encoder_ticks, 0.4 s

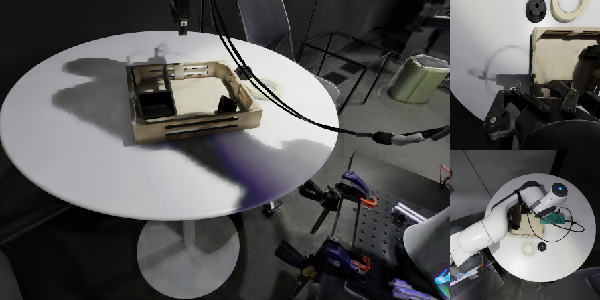R joints -14 47 6 -52 -4 99 -56, 755 -144 147, 0 0 -100, -74 68 0, 84. Camera 328 431 384, 29 -67 -69, -88 -47 9
1885,2584,2121,1458,2000,3177,1414,84

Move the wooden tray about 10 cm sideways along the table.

done
